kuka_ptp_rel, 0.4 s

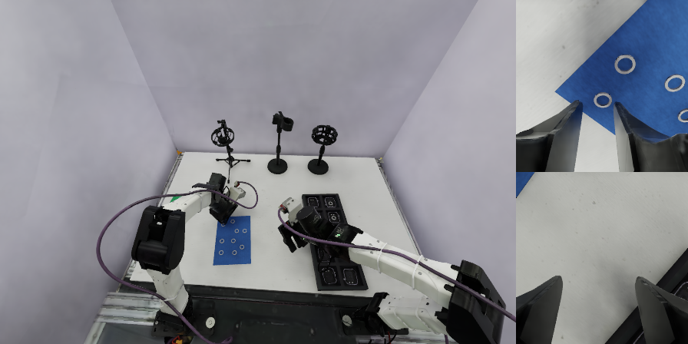R joints 46 76 50 -20 5 5, 249 -61 119, 54 44 -72, 64 -77 1, 63. L joints -13 109 73 -39 10 29, 363 212 31, 22 -22 -95, -69 -73 0, 27. Camera -77 43 832, 66 2 -75, 0 -100 -3

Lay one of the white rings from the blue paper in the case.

R: GRIP(64.1)
L: PTP_REL {A1 0.02, A2 0.62, A3 -1.09, A4 0.86, A5 -0.13, A6 -0.34}
L: GRIP(26.7)
